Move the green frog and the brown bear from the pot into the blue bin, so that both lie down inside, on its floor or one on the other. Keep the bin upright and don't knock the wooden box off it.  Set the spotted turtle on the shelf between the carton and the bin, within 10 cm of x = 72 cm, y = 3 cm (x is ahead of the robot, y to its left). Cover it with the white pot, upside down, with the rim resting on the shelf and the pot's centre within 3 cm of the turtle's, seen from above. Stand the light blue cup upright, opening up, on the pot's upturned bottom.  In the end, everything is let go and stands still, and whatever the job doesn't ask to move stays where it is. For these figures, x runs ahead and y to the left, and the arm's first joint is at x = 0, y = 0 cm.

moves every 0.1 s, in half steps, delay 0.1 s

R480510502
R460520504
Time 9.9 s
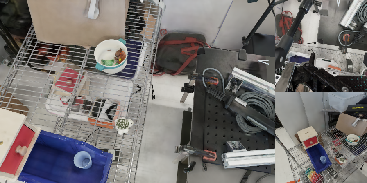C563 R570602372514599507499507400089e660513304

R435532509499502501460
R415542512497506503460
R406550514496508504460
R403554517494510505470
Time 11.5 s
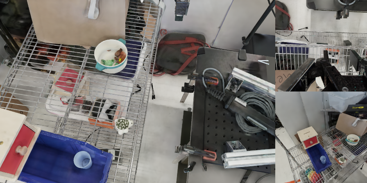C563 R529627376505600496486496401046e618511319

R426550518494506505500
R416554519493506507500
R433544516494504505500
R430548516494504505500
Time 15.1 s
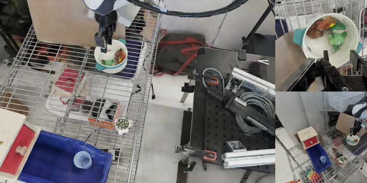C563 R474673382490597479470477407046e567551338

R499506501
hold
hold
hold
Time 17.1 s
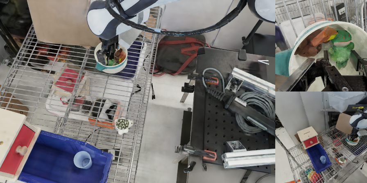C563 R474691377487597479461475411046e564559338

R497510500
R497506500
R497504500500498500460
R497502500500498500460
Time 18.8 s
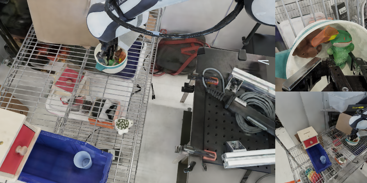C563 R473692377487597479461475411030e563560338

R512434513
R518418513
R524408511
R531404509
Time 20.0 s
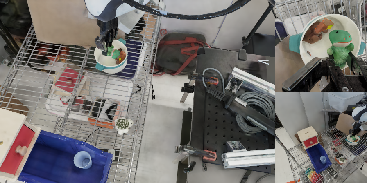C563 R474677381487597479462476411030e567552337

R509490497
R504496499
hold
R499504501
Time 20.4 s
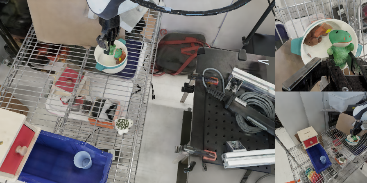C563 R476675380488597479461476411030e568549337

R496504501
R494504503
R494504503
R494504503
R494504503
R494504503
R494504503
R494504503
R494504503
R494504503
R494504503
R494502503
R496502501
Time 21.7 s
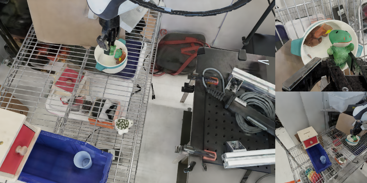C563 R476675380488597479461476411029e568550337

hold
hold
hold
hold
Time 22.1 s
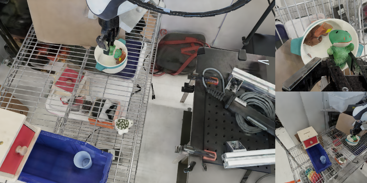C563 R475676381488597479461476411029e568550337

R502476496
R502456493500498500490
R500420465502492496490
R499390435502486493490
R496372402503476486490
R495368381505470482490
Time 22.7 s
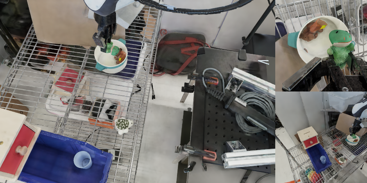C563 R473667377490597480465478409029e569547335

R497376371506464480490
R495388373506462480490
R494402374506462483490
R491410374506462486490
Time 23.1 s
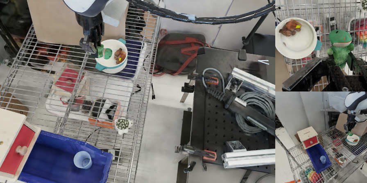C563 R470650358502598482481483403029e571540326

R492424387506466492490
R492434398504470496490
R494442409503472497490
R500458436503480497490
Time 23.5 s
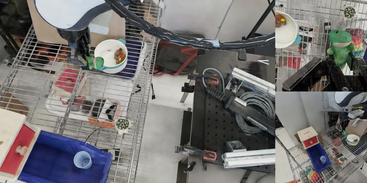C563 R466639341507599487497487401029e572537319

R500460436503480500490
R498462431504478502490
R495458416504476504490
R499462429503478503490
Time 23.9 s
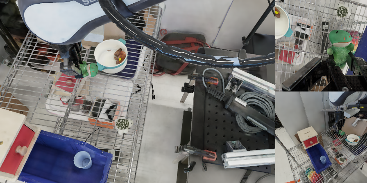C563 R463635332508599490506489401029e572536316

R498464425505478506490
R494466423505476509490
R490468416507474513490
R492474430505478511490
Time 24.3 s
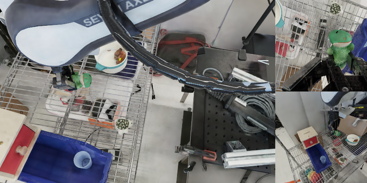C563 R461630321506600493516493402029e573535312

R492480428507476513490
R492486425509476516490
R488490415511472520490
R496492432508478514490
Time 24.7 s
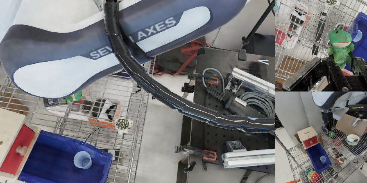C563 R456628310499600498526498404029e574534308

R496500429509478516490
R494506429511478520490
R489510425513476523490
R490526422515474524490
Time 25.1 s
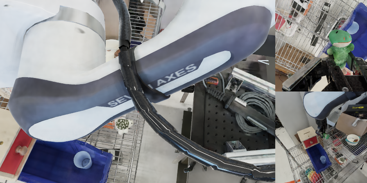C563 R451628299490599503537506407029e575533303

R490538422516476526490
R493542435515478524490
R492558450515480522490
R487572463515482522490
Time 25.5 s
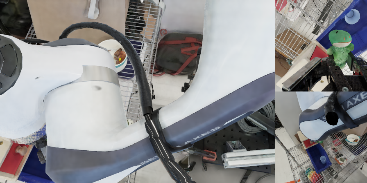C563 R448633287477597509546519413029e575533298

R482582473518482522490
R482592481514486517490
R483598488510490513490
R485598495507492510490
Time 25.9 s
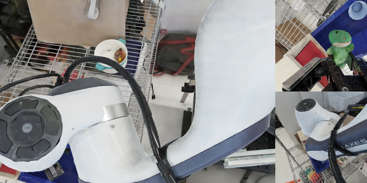C563 R444647281467593514551530420029e572538294

R486572502505494509490
R486570505505496506490
R483572505
R480580505
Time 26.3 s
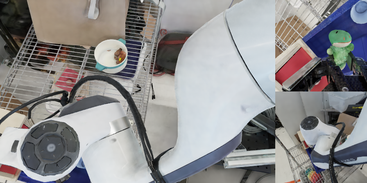C563 R443658281465592514553532421029e567544292

R479566504
R476572504
R474576505
R473578503
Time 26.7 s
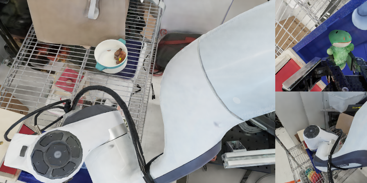C563 R442669282465592515553533422029e563551291

R477560505
R477554505
R477546505
R480540505
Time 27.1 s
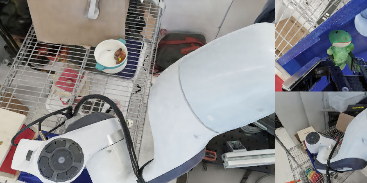C563 R440679282465592515553533422029e560558290

R481536504
R484526504
R486522505
R486518505
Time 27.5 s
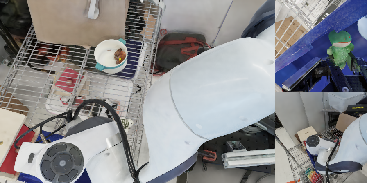C563 R439685282464592515553533422029e558563290

R487518507
R489518505
R489520505
R490518504
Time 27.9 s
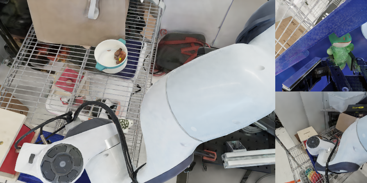C563 R438687282464592515553533422029e557565290

R491514505500500503514
R493508504500500503512
R493502504500500503512
R494500503500500503506
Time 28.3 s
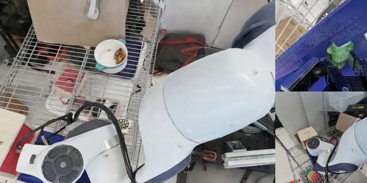C563 R437690283464592516552534422039e556567290

R496498504
R496500504
R497500503
hold
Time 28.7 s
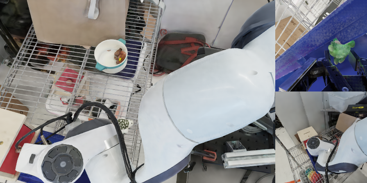C563 R437689283464592516552534422042e556567290

hold
hold
hold
hold
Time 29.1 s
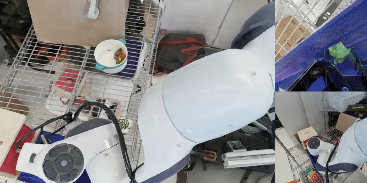C563 R436689283463592516552534422042e556568290

hold
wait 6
R506478500
R510454499
R519410496
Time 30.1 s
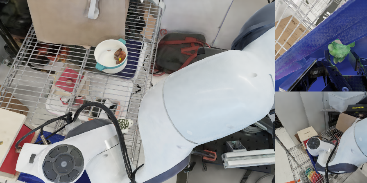C563 R436689283463592516552534422042e557567290

R530370494
R547342503500498494500
R563328512503498489500
R566372515503498486500
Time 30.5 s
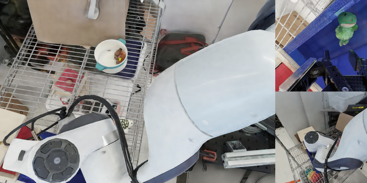C563 R434673282460590515550535421042e560558290

R575384533503496480500
R582392549505492473500
R580410567504492472500
R576420577504490472500
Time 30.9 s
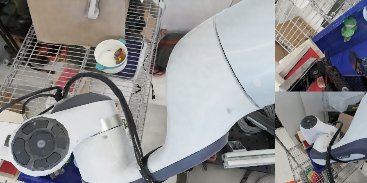C563 R440656287465592518552534422042e567545293

R573432583504490475500
R562454560502492479500
R559468560501492480500
R559476563501490480500
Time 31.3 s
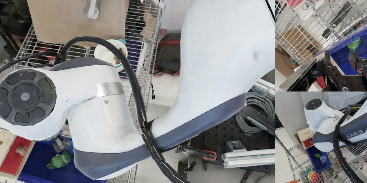C563 R446646299474594520555531423042e571538298

R560478575501490477500
R552480564501492480500
R549482567501492480500
R550486568501492480500
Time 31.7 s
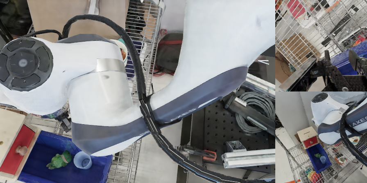C563 R450645310481596521559528424042e572535302

R553490577499490479500
R545490562499492482500
R545494565499492482493
R545498568499492482493
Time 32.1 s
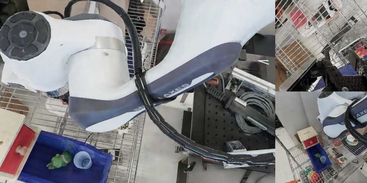C563 R455645322488597522562525425041e573535306

R546500575499490479494
R539498562499492482500
R535502566499492482500
R532506569499492482500
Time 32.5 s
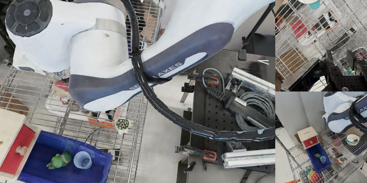C563 R460647333495597523564521426034e573535310

R532512577499492479500
R524512566498492483500
R521518569501492483500
R521522571499492482500
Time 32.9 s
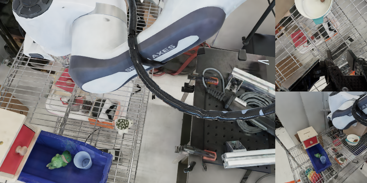C563 R465649343501597523567517428034e572536313

R523526580501492480500
R516520567501492483500
R518524571501492483500
R519526573501492480500
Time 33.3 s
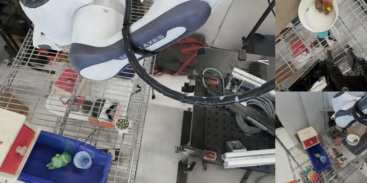C563 R468653354508597524569512429034e570539316

R522532581501492480500
R515524568501492483500
R516530573501492483500
R520532574501492483500
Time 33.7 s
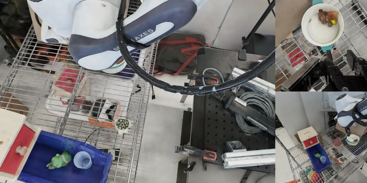C563 R472658364514596525571507430034e567543320

R522536578502492482500
R518530568502494484500
R517530561502494487500
R514526553502494490500
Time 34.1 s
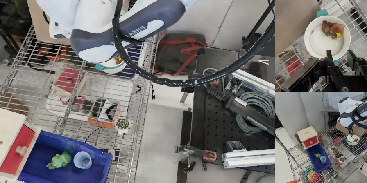C563 R475665374520595525571503430034e564548324

R513522546502494490500
R512518541500494492500
R509514536502494493500
R508510531500494494500
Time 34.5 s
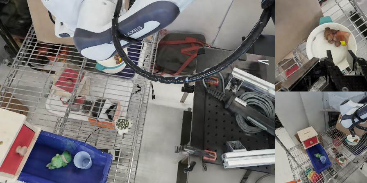C563 R477668379522594525571502430034e563551326

R508506529500492494500
R506506527500492494500
R506506527502494496500
R503506527502494496500
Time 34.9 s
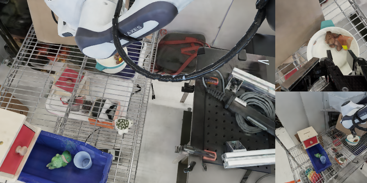C563 R478670381524594525572501430034e563553327

R502504523500494497500
R499502520500494497500
R499498517500494497500
R497496514500494497500
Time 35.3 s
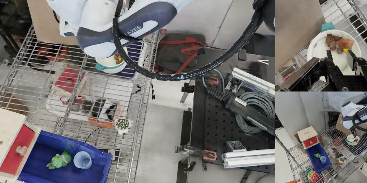C563 R479672383524594525572500430034e562554327

R498496513500494497500
R498496513500494497500
R500498508
R501498504
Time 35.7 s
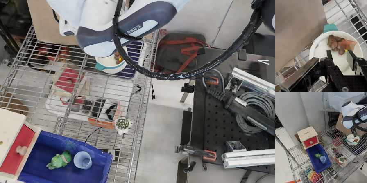C563 R479671384524593526573501431034e562554328

hold
hold
R502500496
hold
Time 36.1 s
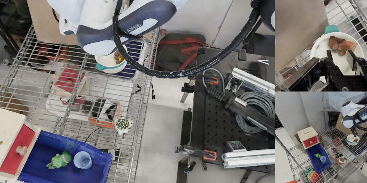C563 R479671385525593526573500432034e562554329

hold
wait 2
R505518506
R511536512
R516560517
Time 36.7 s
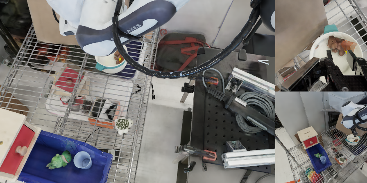C563 R479672385525593526573499432034e562555329

R515576522
R511576520
R507572519503498506500
R500556514503498506500
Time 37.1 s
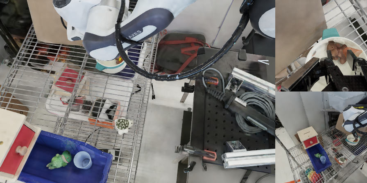C563 R483683387527593525573497432034e561559331

R497544511503498506500
R494532508503498506500
R490526507503500506500
R490520507503500506500
